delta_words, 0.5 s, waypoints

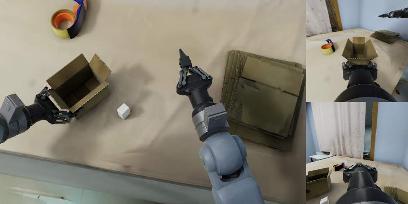R 71 933 481, -30 13 95, 95 0 30, 0. L -232 1108 419, 61 59 52, 65 -1 -76, 79. Camera 1167, 0 94 35, 100 0 0

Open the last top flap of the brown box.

L right 1 down 11 tipaway 0 close 15
